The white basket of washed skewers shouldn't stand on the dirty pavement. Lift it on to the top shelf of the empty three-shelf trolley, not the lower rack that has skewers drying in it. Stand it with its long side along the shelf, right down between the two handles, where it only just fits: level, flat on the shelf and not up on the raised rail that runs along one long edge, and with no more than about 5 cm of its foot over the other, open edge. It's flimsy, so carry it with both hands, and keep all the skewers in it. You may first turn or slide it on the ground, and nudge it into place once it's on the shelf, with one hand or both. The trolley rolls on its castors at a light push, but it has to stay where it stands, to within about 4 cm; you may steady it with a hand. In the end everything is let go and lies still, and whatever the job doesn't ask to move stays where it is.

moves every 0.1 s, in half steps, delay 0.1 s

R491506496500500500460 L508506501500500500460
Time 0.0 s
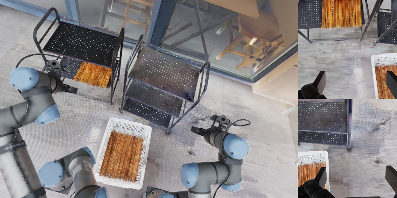C559 R614699317510588547597502477087 L438700361512588546597498478088

R482512489500500500460 L517514503500500500460
R461528479500502500461 L538528505500502500460
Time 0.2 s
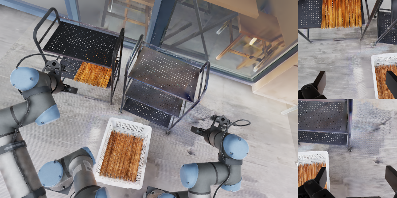C559 R612701316510588547597502477063 L439701362512588546597498478064

R450538473500504500477 L550536507500504500476
R434550463498510502492 L567548508500510500492
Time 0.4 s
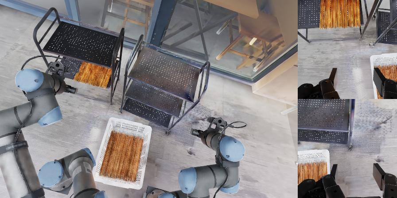C559 R607705313510588547597502475048 L444705362513588545597498476048

R430554460498514502500 L571556511500512500500
R430554460498516502500 L571558509500516500500
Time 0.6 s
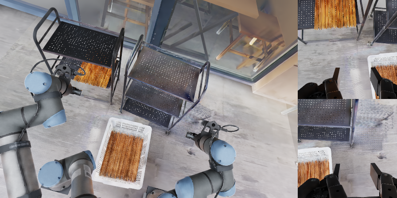C559 R600709309512588546596503471048 L451710363515588545596499472048

R436550463498516502500 L565554508498518500500
R443546466496518503500 L556548508498520502500
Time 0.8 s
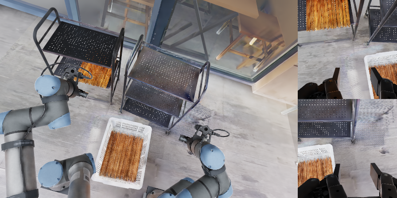C559 R594714306513589545594503466048 L457714364517588544594499466048

R445546467497520505500 L554546508498520502500
R448544471499520504500 L552546507500520502500
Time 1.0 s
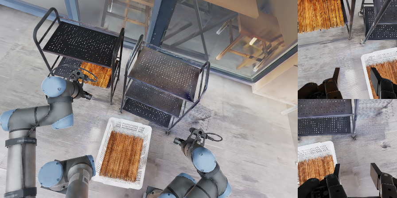C559 R590718303515589543591504460048 L461718364519589542592499461048

R448544471499522504500 L552546507500522500500
R448546469496524503500 L554548508500524500500
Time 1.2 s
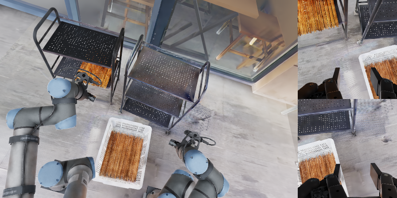C559 R586721301516589542589505455048 L465722365521589541590500456048

R445550467497526505500 L556550508500526500500
R441556464497530505500 L562556507498530502500
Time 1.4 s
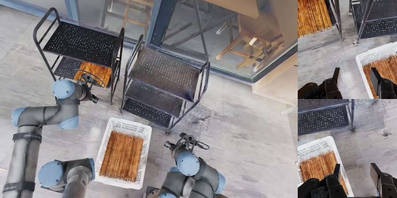C559 R580727298519590539584505446048 L471727366525589539585500447048

R436560463497534507500 L564562506498534502500
R429572458493540507500 L573572509498542502500
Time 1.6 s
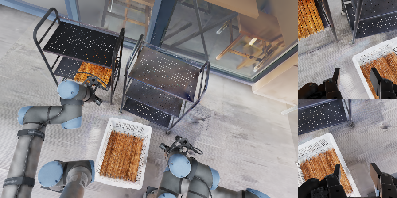C559 R574732294521591535577507437048 L477733366528589536578500438048

R424580453493546507500 L579580508500548502500
R418588450493550507500 L583586509498552502500
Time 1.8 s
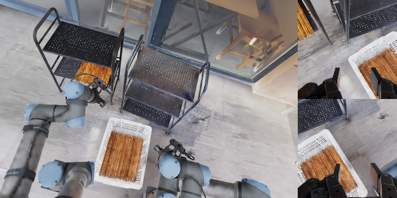C559 R567740290524593530567507426048 L484740367533589531568501427048

R418588450493552507500 L583590509498554502500
R420592450494552509500 L581592509498554502500
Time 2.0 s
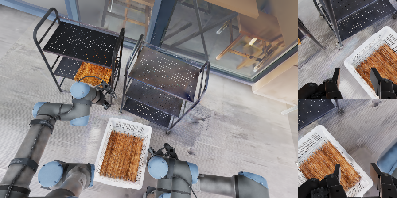C559 R561746286525593526557507418048 L490746368536590526558500419048

R422594449494554509500 L581594508498554502500
R422598449494554509500 L581596508498554502500
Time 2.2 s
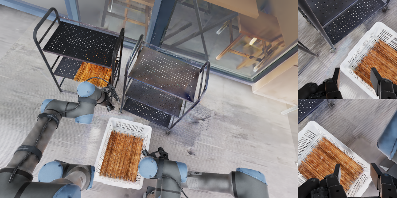C559 R554754282526595519543507410048 L497755368539590519543501410048

R422600451491554508500 L581600509498554502500
R422610451491552508500 L581606509500554502500
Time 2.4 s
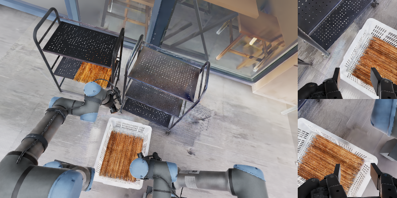C559 R547763277526596512526505404048 L504764369541590512527500404048

R422616449493552507500 L581614509500554502500
R424624449495548507500 L579622510500550502500
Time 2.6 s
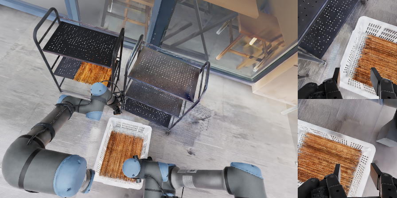C559 R539773273525597506510503401048 L512774370542591505511501401048

R424628449495546507500 L579626512498546502500
R430634454495534507500 L574630513498536502500
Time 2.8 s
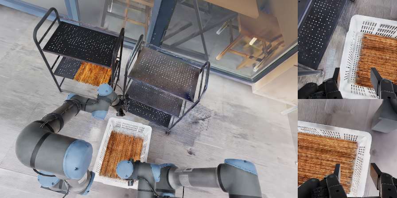C559 R532785268523597501495502400048 L519785371541591499496500400048

R435636455497528505500 L572632513500528502500
R444630461498514502500 L561630511500514500500
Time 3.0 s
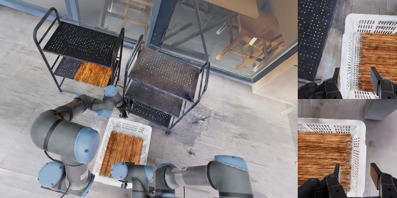C559 R526797264520598498486501401048 L525797372540591494486500401048

R451622466498508500500 L553622511500506500500
R463606474 L540606509
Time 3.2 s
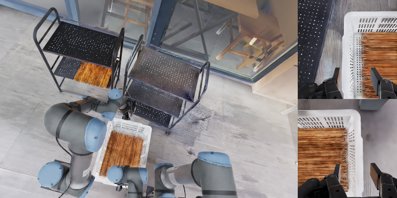C559 R521808261520598497483500401048 L530808373540591493484500401048

R472598479 L534596508
R481578483 L526578507
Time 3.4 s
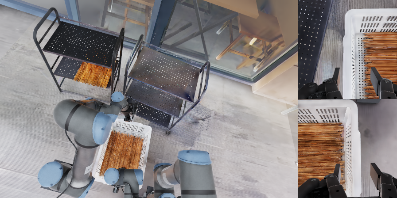C559 R518817259520598496483500401048 L533817374540591493484500401048

R485568486 L520566507
R490546492 L513546504
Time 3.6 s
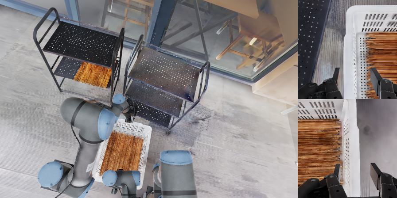C559 R516825258520598496483500401048 L535824374540591493484500401048

R495536495 L509534502
R498516498 L505518503
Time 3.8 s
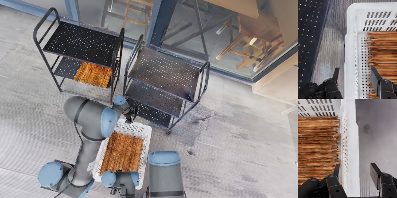C559 R516827257520598496483500401048 L536827374540591493484500401048

R500508498 L502508502
hold
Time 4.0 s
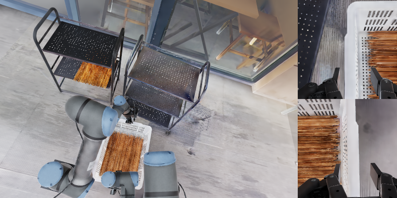C559 R516828257520598496483500401048 L536828375540591493484500401048

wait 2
R500510500 L500510500
R498518500 L500520502
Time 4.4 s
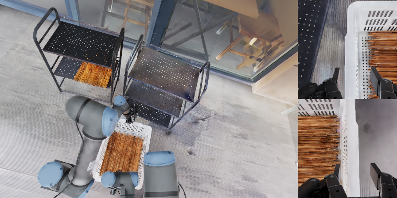C559 R516829257520598496483500401048 L536828375540591493484500401048

R496538503 L498540502
R496552503 L497552505
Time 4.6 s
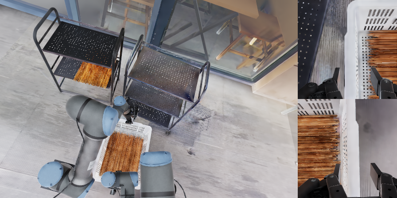C559 R515831257520598496483500401048 L536831375540591493484500401048

R496562503 L495562505
R496562503 L495562505
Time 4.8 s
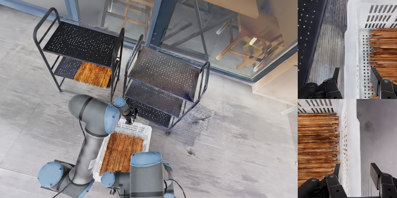C559 R515838258520598496483500401048 L535838375540591493484500401048

R496554503 L497556505
R496550503 L498550502
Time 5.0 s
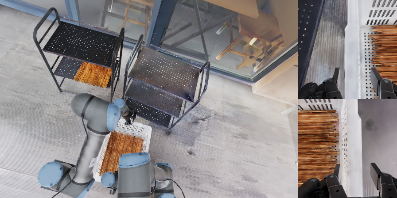C559 R515842258520598496483500401048 L535842375540591493484500401048

R498540502 L500538502
R498536502 L500534502
